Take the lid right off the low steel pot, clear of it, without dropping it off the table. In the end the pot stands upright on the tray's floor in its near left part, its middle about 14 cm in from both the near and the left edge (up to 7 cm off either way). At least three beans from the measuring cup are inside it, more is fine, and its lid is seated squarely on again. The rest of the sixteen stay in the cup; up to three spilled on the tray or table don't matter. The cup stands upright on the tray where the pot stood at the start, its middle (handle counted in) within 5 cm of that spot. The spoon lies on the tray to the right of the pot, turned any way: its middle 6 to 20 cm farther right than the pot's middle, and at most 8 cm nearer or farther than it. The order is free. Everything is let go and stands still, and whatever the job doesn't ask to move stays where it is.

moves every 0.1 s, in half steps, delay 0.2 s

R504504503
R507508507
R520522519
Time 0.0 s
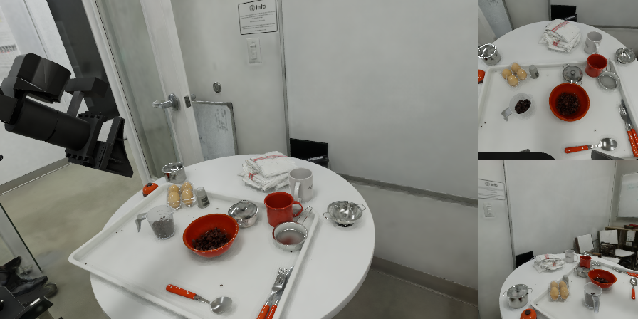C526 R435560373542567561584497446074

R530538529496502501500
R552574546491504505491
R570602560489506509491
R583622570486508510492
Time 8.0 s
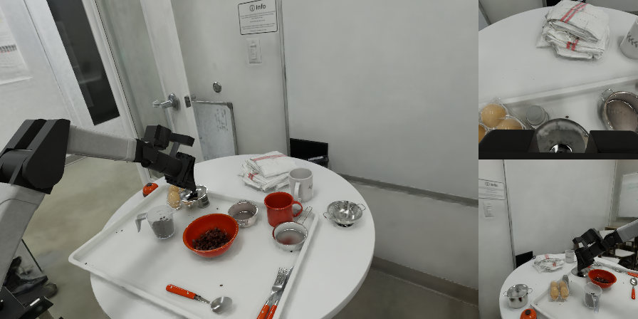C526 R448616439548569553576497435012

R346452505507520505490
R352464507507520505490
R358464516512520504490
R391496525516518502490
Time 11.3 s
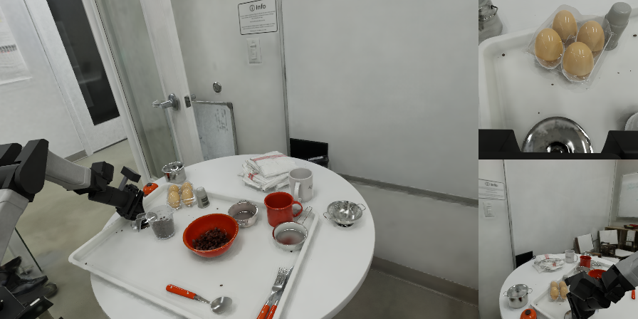C526 R401641442553571546567498426031

R499426520512500502500
R499426506504500501500
R500414500
R516372504506498501500
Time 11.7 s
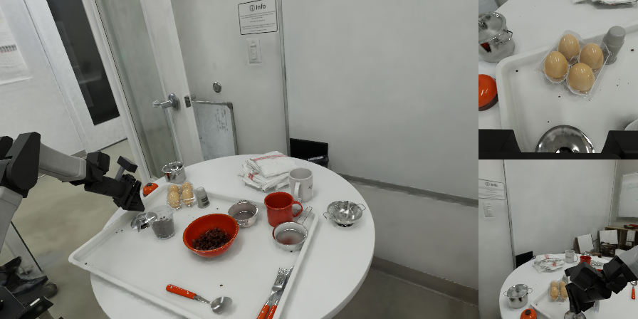C526 R400633444553570548567501426031

R533334511512496500500
R581346509514492498500
R627374504515488496500
R660428484507484495507
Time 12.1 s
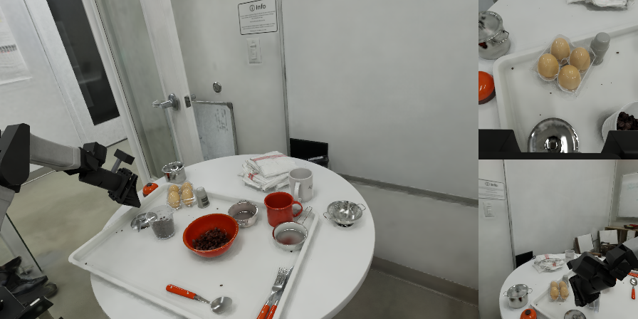C526 R402622440552572546568498427031

R669474465495480493507
R657496462491474495507
R644492466493470495500
R639478475499468494506
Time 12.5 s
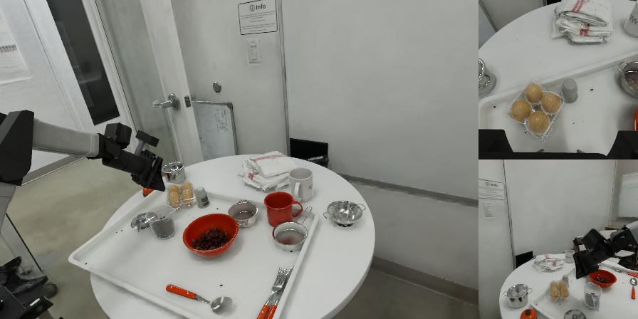C526 R429612438551569550569502427039

R643476478499468494505
R642492480499470494505
R645504488501472494500
R624530497501474494500
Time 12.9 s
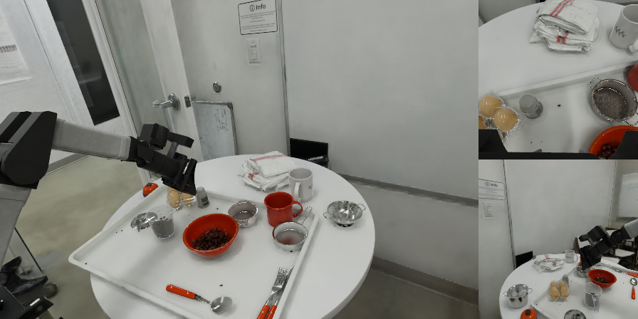C526 R454613430547571553575500434045

R597558498499478496500
R558560504496482497500
R537546511498486498500
R522514519503488496500
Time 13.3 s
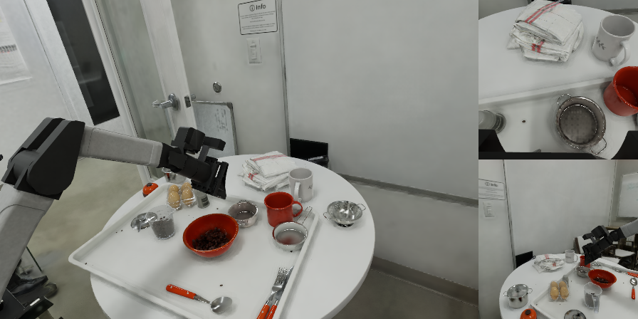C526 R474618426544571555579499438047

R517492525505490495500
R519484523507494493500
R520488519505496493500
R516494512503496494500
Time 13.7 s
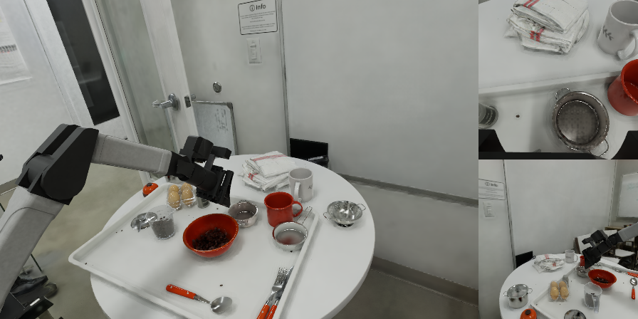C526 R475623426540572556581499442047

R516494512
R515496510
R512500504
R506502499
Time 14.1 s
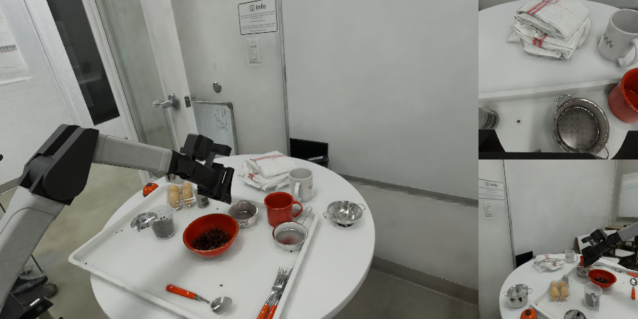C526 R477622427541571558582499443047

R504504499
hold
hold
hold
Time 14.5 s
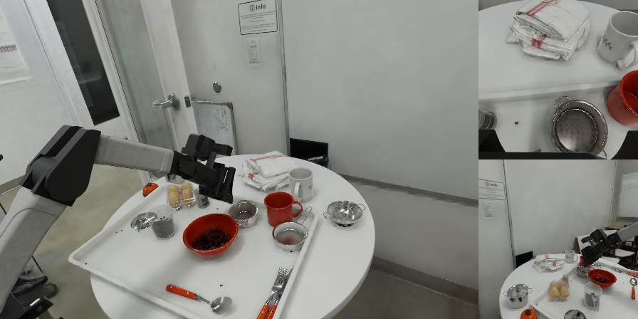C526 R478622427541571558583498444047

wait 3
R501502504
R503504510
R507518525502502500493
R509530536502502500493
R509550548500502500489
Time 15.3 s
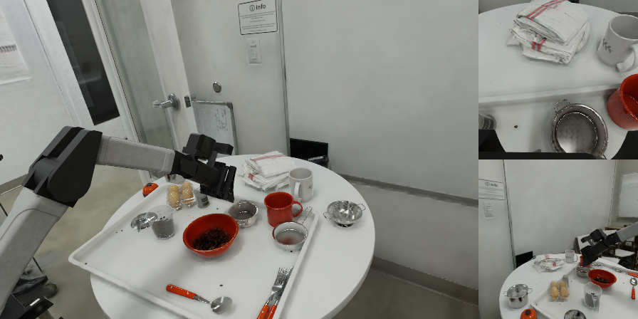C526 R479622429542569559583498444045

R506562557500502502494
R500568540497502504495
R490566525495502503500
R482554512495502505500
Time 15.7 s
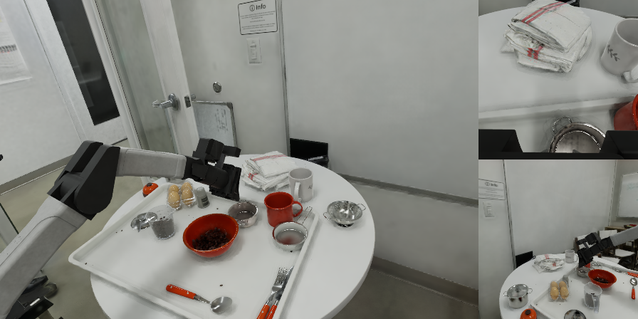C526 R484629437543568560583498444030

R479540509
R480534501495502503500
R478534497494502503500
R478534497493502505500
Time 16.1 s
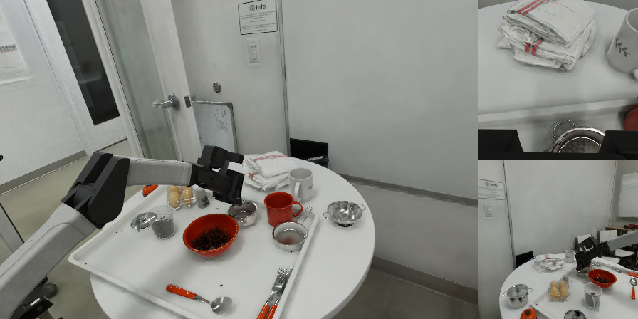C526 R485634439542567560583499444028

R478534497493502505500
R478534497493502505500
R477534495493502505500
R480532495494502503500
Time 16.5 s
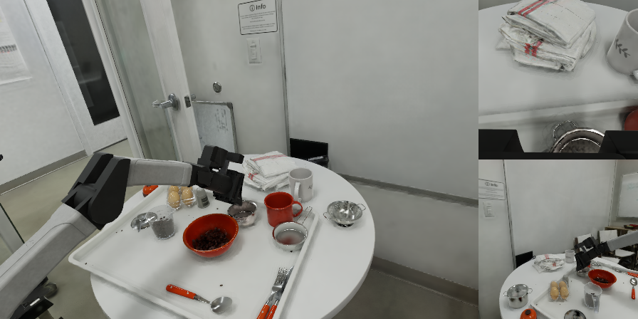C526 R485635439542567561583499444028

R485530492494502503500
R494526487494502503500
R498520486494502503500
R502512486
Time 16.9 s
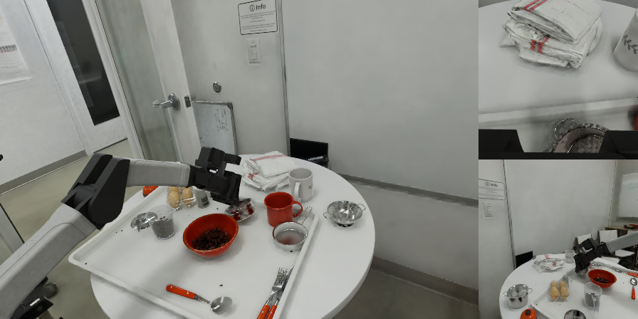C526 R482637441542568560583499444028

R502510488
R499510490
R499510492
R499510492
